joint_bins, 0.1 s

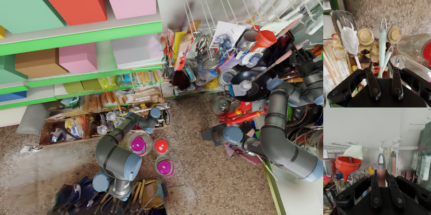R joints -141 -81 -117 14 135 -3, 359 -835 963, 99 -10 -6, -10 -99 -2, 26. L joints -133 -125 -110 -36 92 59, 324 6 340, 0 4 -100, -98 22 1, 53. Camera 144 12 1637, 20 -7 -98, -32 -95 0

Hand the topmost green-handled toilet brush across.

128 122 135 127 127 128 0 128 128 128 128 128 128 153
